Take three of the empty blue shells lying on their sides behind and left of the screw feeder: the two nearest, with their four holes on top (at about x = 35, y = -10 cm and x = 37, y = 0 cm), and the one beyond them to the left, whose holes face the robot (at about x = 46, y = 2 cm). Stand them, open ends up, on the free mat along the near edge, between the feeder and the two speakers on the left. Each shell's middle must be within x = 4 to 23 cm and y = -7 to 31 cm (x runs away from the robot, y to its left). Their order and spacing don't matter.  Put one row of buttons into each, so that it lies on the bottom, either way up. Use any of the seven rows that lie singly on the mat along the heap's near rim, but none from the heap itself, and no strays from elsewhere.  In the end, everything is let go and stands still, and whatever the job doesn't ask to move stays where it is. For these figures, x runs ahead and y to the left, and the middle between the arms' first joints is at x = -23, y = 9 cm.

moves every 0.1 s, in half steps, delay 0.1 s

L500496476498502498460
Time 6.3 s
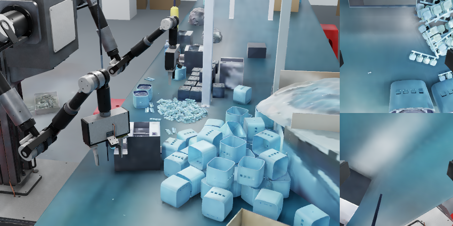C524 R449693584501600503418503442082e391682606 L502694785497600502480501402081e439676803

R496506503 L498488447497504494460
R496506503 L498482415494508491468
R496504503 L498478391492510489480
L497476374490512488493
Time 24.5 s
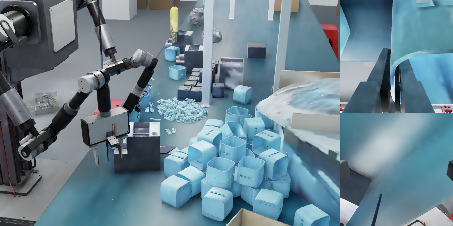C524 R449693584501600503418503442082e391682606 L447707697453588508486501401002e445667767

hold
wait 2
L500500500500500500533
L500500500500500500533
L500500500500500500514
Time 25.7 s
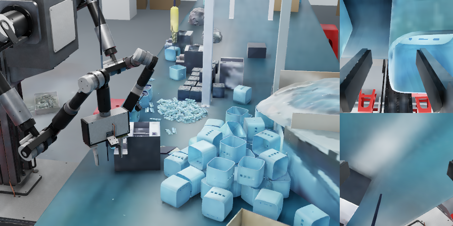C524 R449693584501600503418503442082e391682606 L448704697453588508486502401034e447665766

L526406489496502491500e546454487
L566432470491506471500e564440496
L605468454487508452500
L617488450488508445500
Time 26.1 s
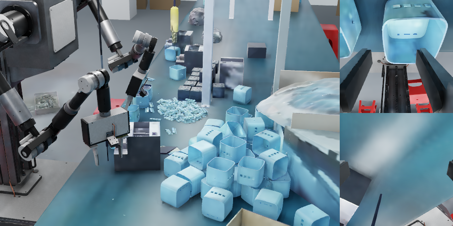C524 R449693584501600503418503442082e391682606 L458689691467594504483498401034e455657764

L617494450488508445500
L615496450488508445500
L615498450485508444500
L615498450485508444500e496506501
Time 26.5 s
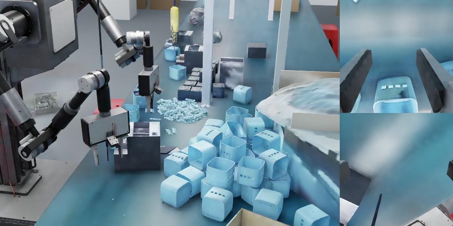C524 R449693584501600503418503442082e391682606 L483688680508600494477496403034e462649764

L615500450488508445500e481522495
L603500450489508449500
L596500456489508451500
L583500464490506459500e476528500
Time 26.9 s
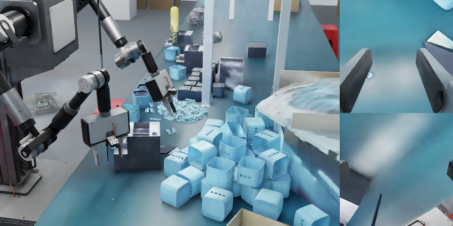C524 R449693584501600503418503442082e391682606 L507688669546587483469497405034e461651765

L568502473494504467500e462538493
L545504477494502479500
L532504486495502485500
L517502493499500492500e479518494
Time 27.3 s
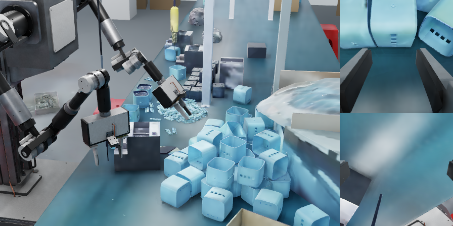C524 R449693584501600503418503442082e391682606 L520688663563574477466499406034e457655765

L504502499e478518490
hold
hold
hold
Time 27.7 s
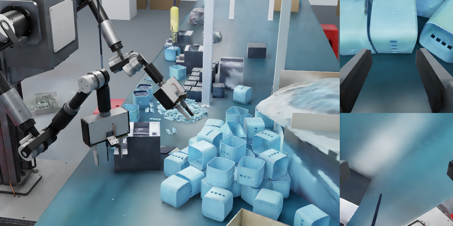C524 R449693584501600503418503442082e391682606 L522689663565573477466501406034e455657764

hold
L521502494
L542502486
L571504477e497480462
L592504469e499468449
L593506466
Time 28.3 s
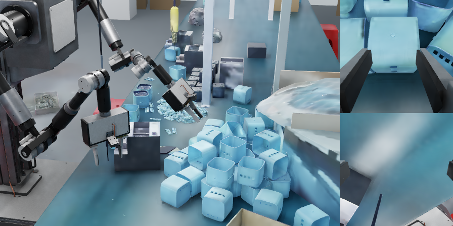C524 R449693584501600503418503442082e391682606 L533689659565573477466501406034e456653759

L595502466
L573516474
L550528485
L525534493
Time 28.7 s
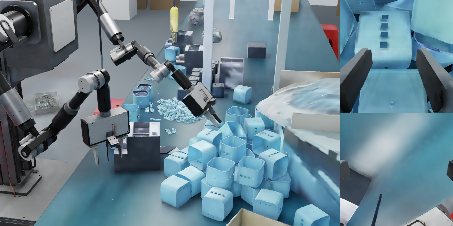C524 R449693584501600503418503442082e391682606 L550693653565573477466500406034e459642750

L510528500
L500522500
L500514500
L500508500
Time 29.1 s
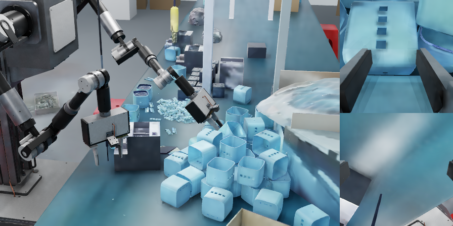C524 R449693584501600503418503442082e391682606 L552698653565573477467500406034e460638748

hold
hold
hold
L496504501
L492508501
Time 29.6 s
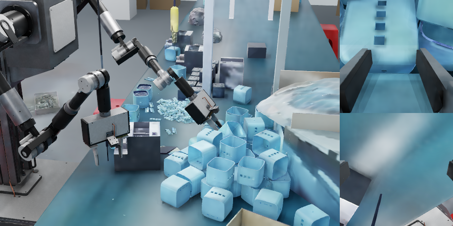C524 R449693584501600503418503442082e391682606 L552699652565573477467500406034e460639748

L479508508
L465502510e482548522
L459502512498502500500e476556525
L457506510498504500500
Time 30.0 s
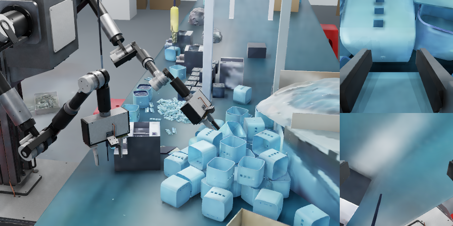C524 R449693584501600503418503442082e391682606 L547699653565572477466501406034e458644751

L459506512500512500500
L457504510500518500500
L465506509500524502500e488544543
L470504504500530500500e488538543
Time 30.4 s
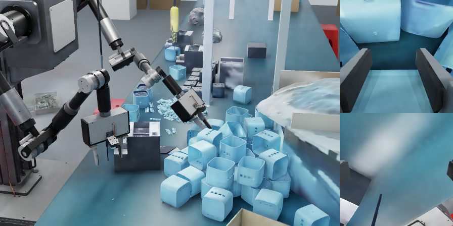C524 R449693584501600503418503442082e391682606 L538699655562572469456500410034e456653760

L472504505498530500500
L475504507500530500500
L479502506502530500500
L481502506502530500500e498516533
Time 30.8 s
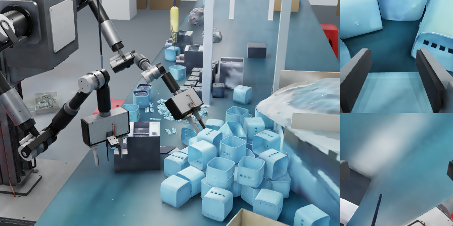C524 R449693584501600503418503442082e391682606 L532700655553572456436499423034e456659769

L485500507500530500500e495516529
L483502505498530502500
L487500506500530500500
L487500506500530500500
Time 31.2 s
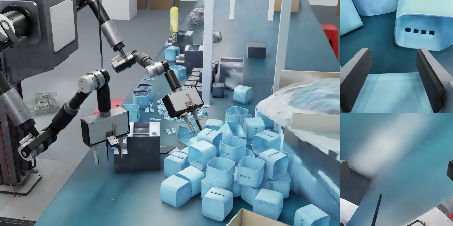C524 R449693584501600503418503442082e391682606 L527699655541572444420499440034e457660776

L487500506500530500500e506500519
L487500506500530500500e503502514
L485500505500530500500
L485500505500530500500
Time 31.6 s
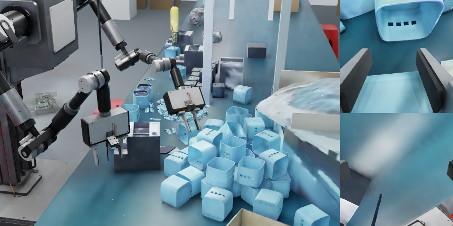C524 R449693584501600503418503442082e391682606 L524699656527572436408499460034e460659781

L490500510500530500500
L490498512500530500500e511488506
L490500514500530500500e508490501
L490500510500530500500
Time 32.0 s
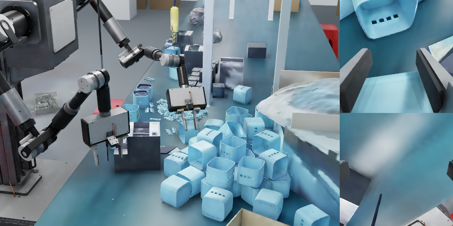C524 R449693584501600503418503442082e391682606 L521699658512572431402499483034e464655784

L490498512500530500500
L490498512500530500500
L492498512500530498500
L492498512500530500500
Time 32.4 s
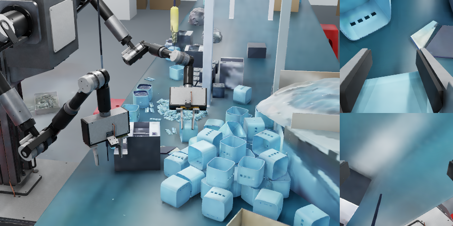C524 R449693584501600503418503442082e391682606 L517699660495571430400499506034e467650783

L492494510500528500500
L492488510500526500500
L495452505500510500500
L498418498498496498500
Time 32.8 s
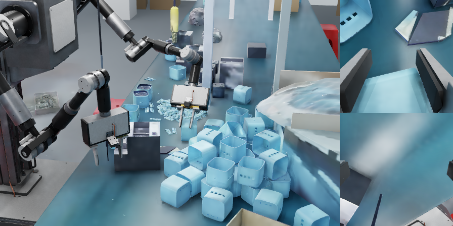C524 R449693584501600503418503442082e391682606 L515698663482572433403499525034e470646782

L491442508493470495500
L488478523491446494500
L474508533491440494500
L473510529488440492500e398614541
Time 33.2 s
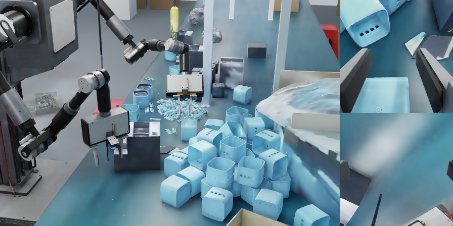C524 R449693584501600503418503442082e391682606 L515687665505569428400503496034e465654792

L471510528488440492500e372620503
L470510524487438496500
L470510524487440496500
L468510524487440494500
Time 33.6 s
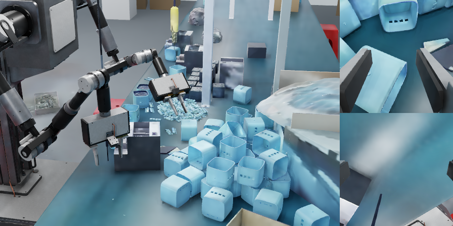C524 R449693584501600503418503442082e391682606 L512688672543561434413508451034e440675794

L470510524487438494500e336560425
L468510522487438496500e347538419
L469510522489442496500
L473508519489446496500
